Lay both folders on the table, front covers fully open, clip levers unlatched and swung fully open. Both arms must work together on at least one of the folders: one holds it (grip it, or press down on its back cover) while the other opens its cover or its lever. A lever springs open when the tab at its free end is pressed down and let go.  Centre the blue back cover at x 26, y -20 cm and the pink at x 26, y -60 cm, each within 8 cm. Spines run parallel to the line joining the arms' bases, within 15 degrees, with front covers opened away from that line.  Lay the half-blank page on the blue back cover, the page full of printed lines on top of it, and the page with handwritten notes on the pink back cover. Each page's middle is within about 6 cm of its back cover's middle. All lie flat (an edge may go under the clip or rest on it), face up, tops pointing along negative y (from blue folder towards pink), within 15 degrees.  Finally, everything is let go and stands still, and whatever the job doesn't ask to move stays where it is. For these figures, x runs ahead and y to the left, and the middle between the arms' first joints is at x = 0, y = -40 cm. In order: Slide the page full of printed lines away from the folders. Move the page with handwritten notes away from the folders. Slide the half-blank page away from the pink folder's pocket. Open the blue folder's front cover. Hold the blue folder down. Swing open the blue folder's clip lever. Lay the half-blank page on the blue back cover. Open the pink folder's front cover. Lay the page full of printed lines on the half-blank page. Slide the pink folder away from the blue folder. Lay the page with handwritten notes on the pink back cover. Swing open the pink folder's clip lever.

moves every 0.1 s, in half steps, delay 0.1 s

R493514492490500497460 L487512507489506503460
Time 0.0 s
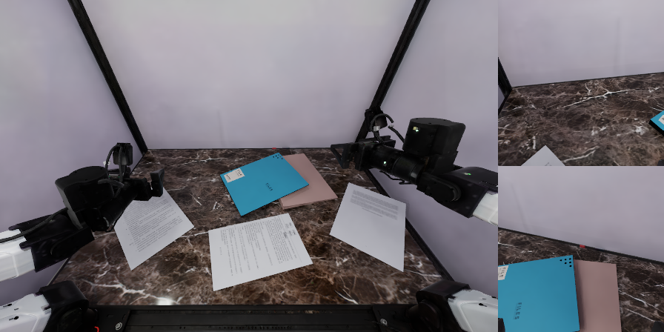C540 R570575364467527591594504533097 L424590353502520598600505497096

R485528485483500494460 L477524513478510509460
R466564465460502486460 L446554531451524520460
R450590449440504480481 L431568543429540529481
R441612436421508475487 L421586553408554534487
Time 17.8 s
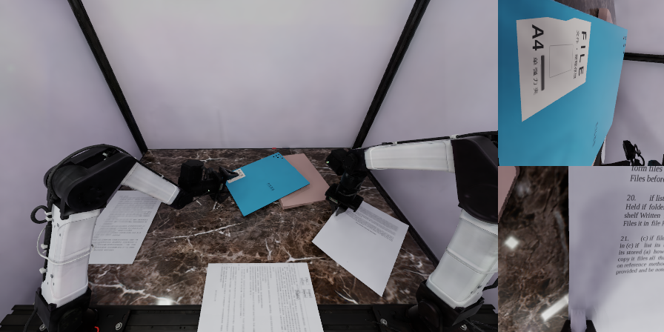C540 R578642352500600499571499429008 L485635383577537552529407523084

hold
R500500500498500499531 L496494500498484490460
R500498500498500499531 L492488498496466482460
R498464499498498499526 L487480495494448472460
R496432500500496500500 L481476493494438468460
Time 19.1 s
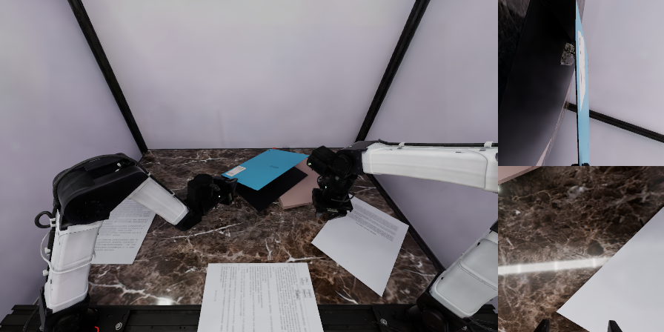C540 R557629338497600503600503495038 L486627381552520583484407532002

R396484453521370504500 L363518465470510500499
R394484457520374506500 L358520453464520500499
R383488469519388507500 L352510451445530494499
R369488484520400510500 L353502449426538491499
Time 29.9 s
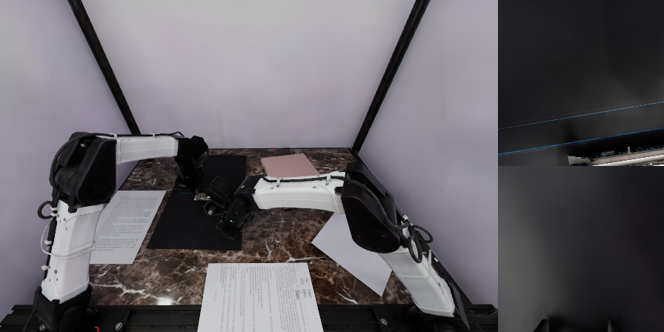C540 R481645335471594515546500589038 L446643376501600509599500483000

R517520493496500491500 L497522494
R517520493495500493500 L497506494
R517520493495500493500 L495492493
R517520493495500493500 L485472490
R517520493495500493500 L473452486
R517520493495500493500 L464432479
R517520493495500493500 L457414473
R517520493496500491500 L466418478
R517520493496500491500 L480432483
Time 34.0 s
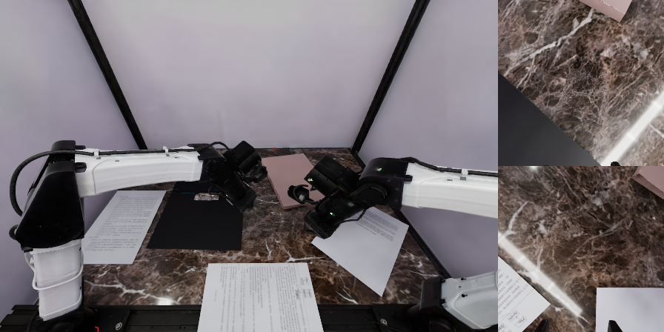C540 R543619324478595524572499569038 L499622347529592526569499427038

R701452494509566505500 L684508462530490468500
R706460494507568504500 L687500461529488466500
R701466489505566503500 L687494461530488464500
R694468486505560503500 L682494457530488464500
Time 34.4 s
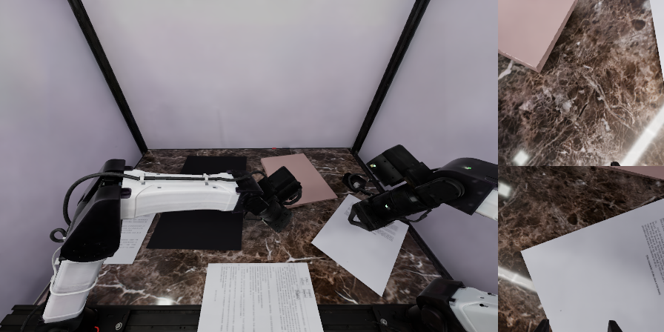C540 R574612326486593535592499539038 L525627337538585535567501425038

R678470482505554503500 L649502464525488468500
R668472481507546504500 L619510474521486473500
R618474485509530505500 L571524494515486481500
R578470493512516504500 L538530509510488485500
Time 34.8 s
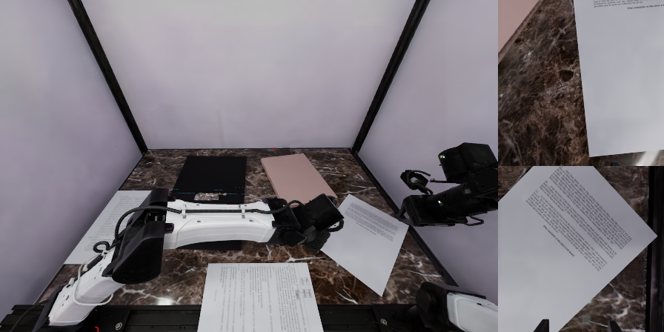C540 R611611325504593536600498494038 L551631327548575545567501426038

R527464505514498503500 L518538514508490488500
R504460509515494501500 L512540511506492488500
R499454511518494500500 L510552507506492489500
R497454510519496498500 L508560506504492493500
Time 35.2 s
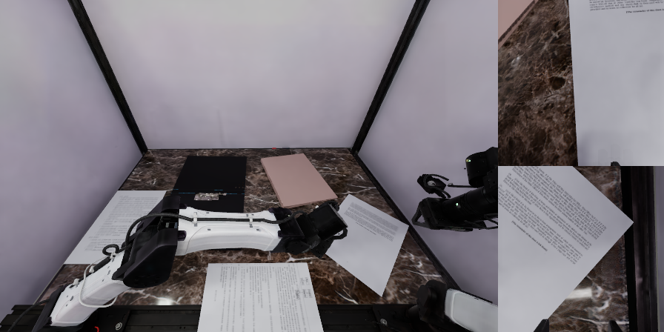C540 R618613324504594534600500491038 L554635328549573547568501427038

R499454511519498498500 L508554506504494493500
R500456509517500498500 L507546508504494493500
R499460506514502498500 L505538507504494493500
R498474504509502500500 L508534506505494491500
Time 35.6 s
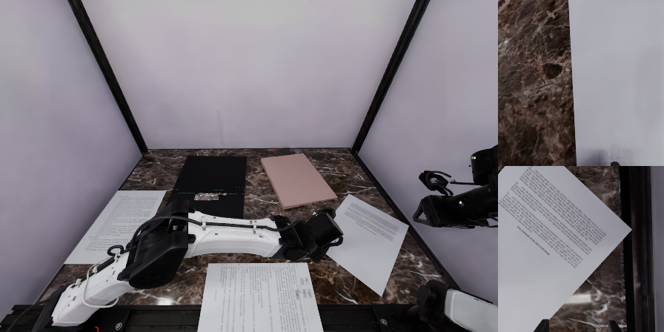C540 R618610324503593537600500492038 L554642328549573548569501427038

R498490499 L505530503504494493500
L503528504503494495500
L502522505503494495500
L502520505503494495500
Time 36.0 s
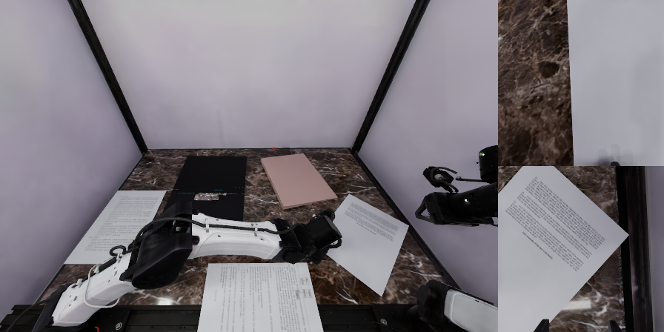C540 R617607325504591541600500492038 L554644328550572548569501427038

L500520504503494495500
L499520502502494496500
L499520502502494496500
L499518502
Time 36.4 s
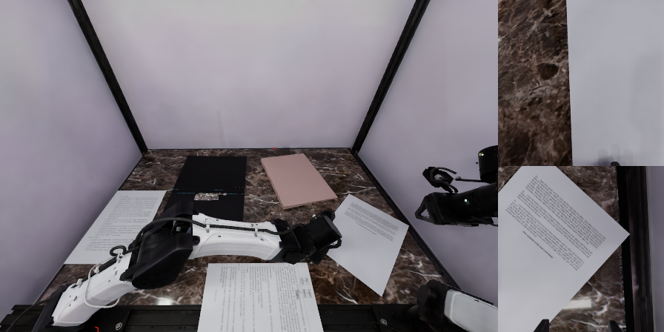C540 R617607325503591540600500492038 L555645328551571548569500427038

L498518504
L496518503
L495518502
L492518498
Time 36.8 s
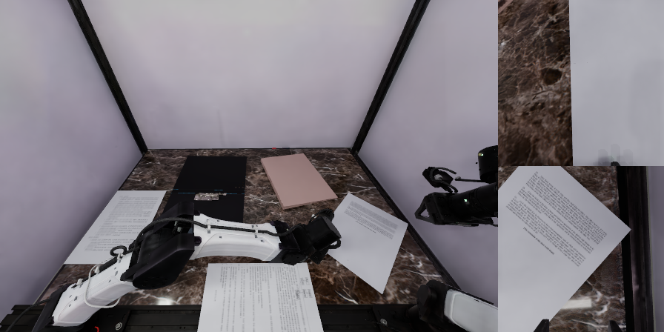C540 R617607325503591540600500492038 L555645329552569551571499429038

L493518496499502506500
L491516495499502506500
L491516495498502508500
L491516495498502508500
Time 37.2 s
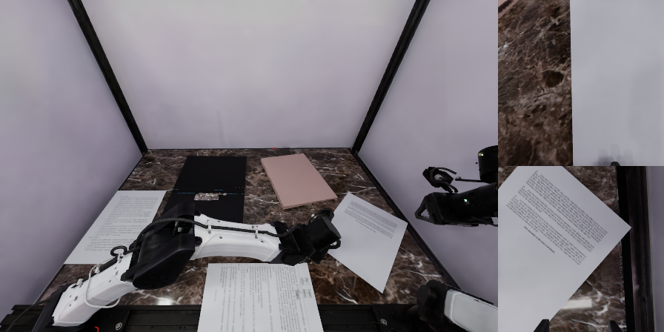C540 R617607325503591540600500492038 L556645330552568551571499430038

L491510495498502508462
L491504495496502507462
L491504495496502507479
L494504490495504506493
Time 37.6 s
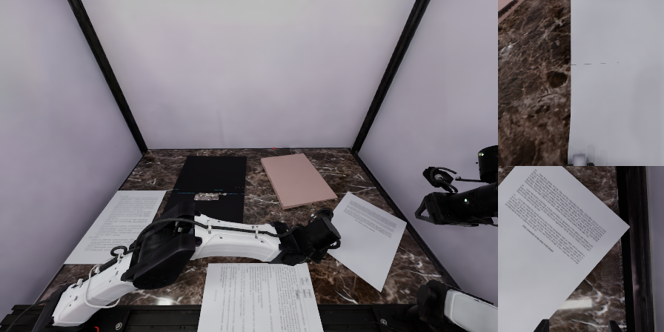C540 R617607325503591540600500492038 L555645330551568553572499431008

L496490491495504506493
L496478491495504506493
L492444498495506506493
L491410504495508504493
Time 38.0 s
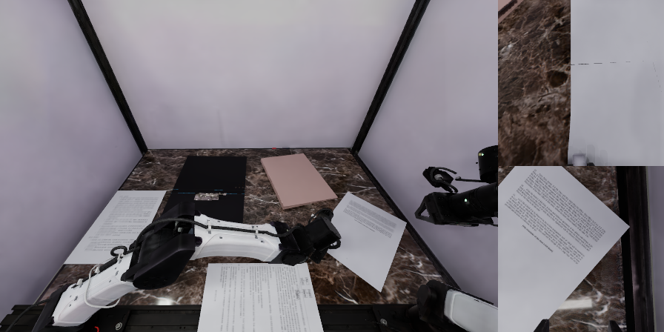C540 R617607325503591540600500492038 L555645330551568552572500431008

L491374513496512503493
L490340520496516500493
L488320532500524500493
L493300539507532495493
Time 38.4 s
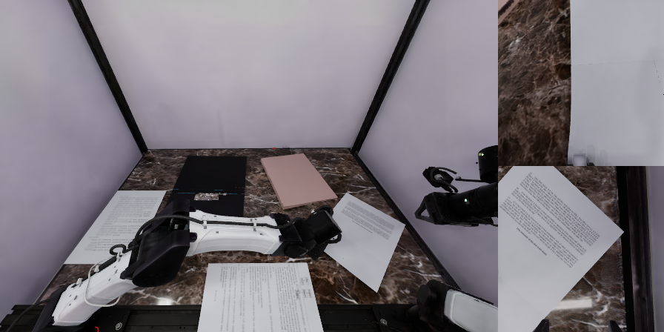C540 R617607325503591540600500492038 L552642331545575548569504428008

L499298542520546492493
L499304540531558493493
L499318540539570495493
L499334542546578499493
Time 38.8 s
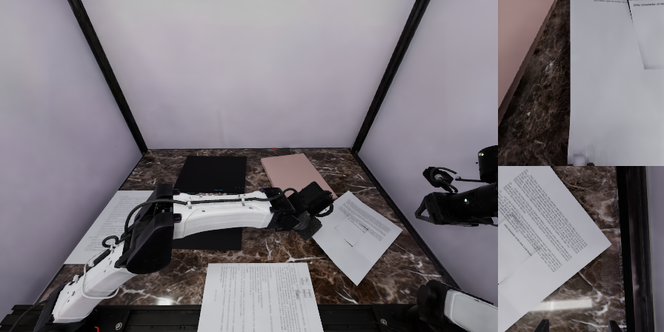C540 R617607325503591540600500492038 L547631338546577543555513418008

L491352540545580501493
L489358539546580499493
L457360527533568492493
L428358517523554485493
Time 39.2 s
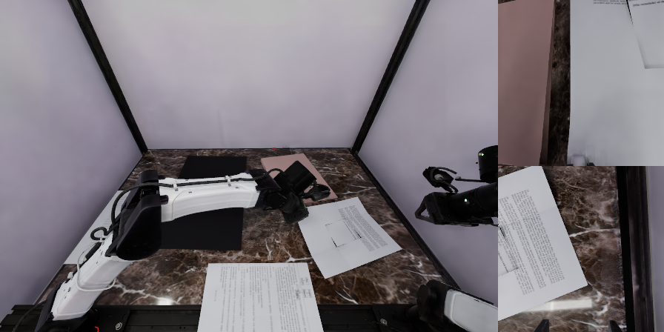C540 R617607325503591540600500492038 L541627346550579536524528407008

L392358505510540476493
L380352506502528465493
L374360505498522461493
L374370505495518461492
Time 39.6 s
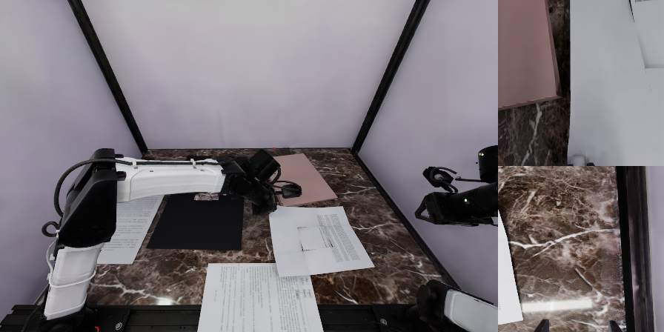C540 R617607325503591541600500492038 L518624347549583526509524403008

L375386503494518463493
L372396499493518465492
L368406495491518469492
L361412489490520472492
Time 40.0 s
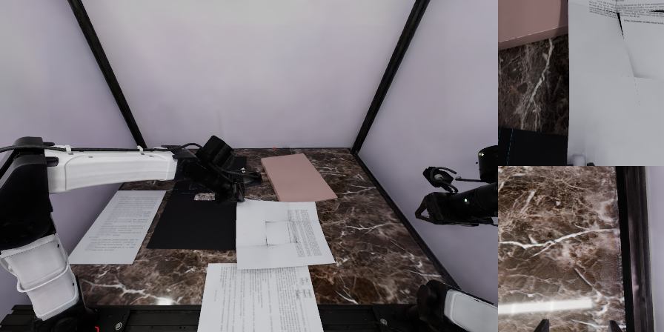C540 R617607325503591540600500491038 L492619349554582518511514402008

L360418484489522474492
L356426477488522476493
L363442478490524477492
L370452478490524477492
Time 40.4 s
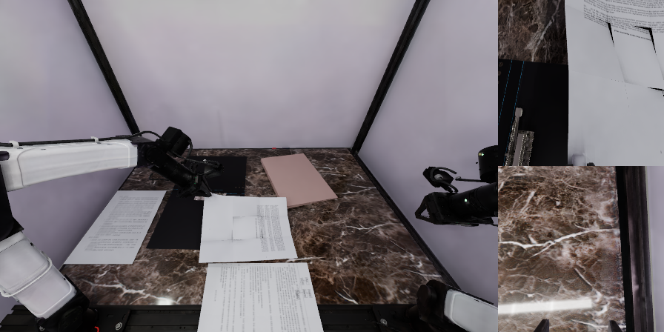C540 R617607325503591540600500491038 L468616352557582510512504401008

L392470487497524476492
L408484495499522475493
L428506512507522474492
L437524526508520475492
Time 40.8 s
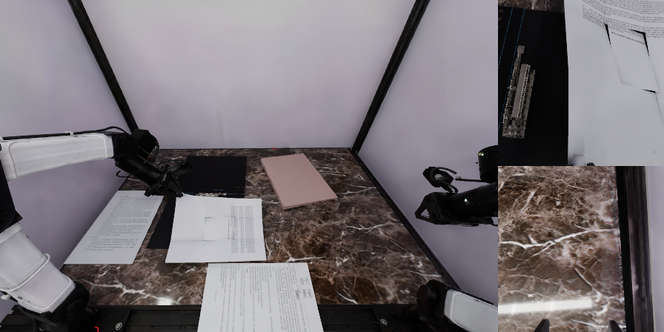C540 R617607325503591540600500491038 L444617353560580502511495401008

L442528538513516475493
L446524544517514475492
L451518551520512474492
L454510558524512476492
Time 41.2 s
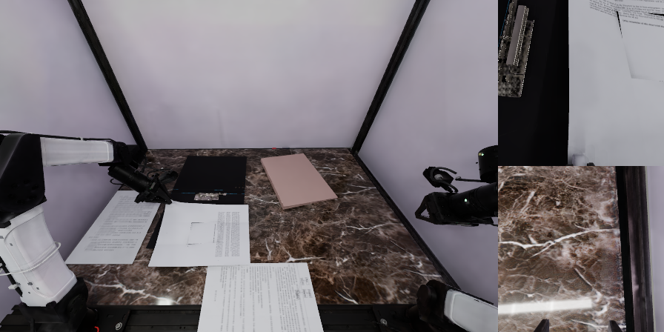C540 R617607325504591540600500491038 L429631356564577495507488401008

L473500556523510478493
L488494550524508481493
L500486543521506482492
L505484543521504482493
